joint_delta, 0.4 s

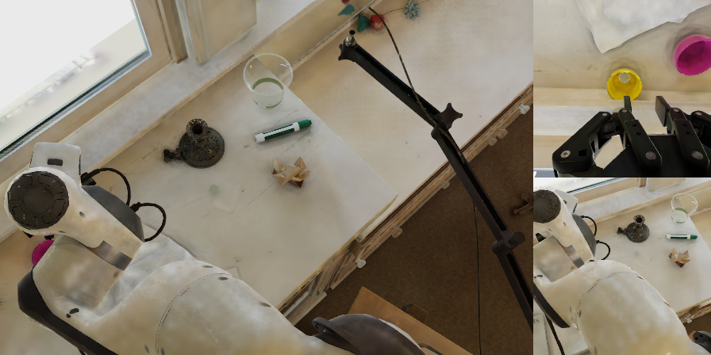R joints -3 8 -4 -119 -6 150 14, 663 -82 311, 38 -11 -92, 25 97 -1, 36. Camera 194 -9 1228, 19 -31 -93, -85 -53 0

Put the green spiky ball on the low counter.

R525477539534526343439526
